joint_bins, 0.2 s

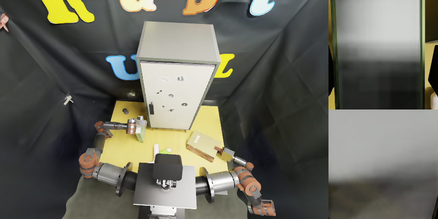R joints -135 63 126 -93 129 77 -17, 290 -454 114, 48 85 -22, -11 -19 -98, 38. L joints 26 68 -25 -118 -51 113 -90, 430 246 261, 37 0 -93, 0 -100 0, 59. Camera -87 17 1396, 51 2 -86, 6 -100 2

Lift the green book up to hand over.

129 129 127 130 127 128 126 255 133 130 125 130 134 129 132 191
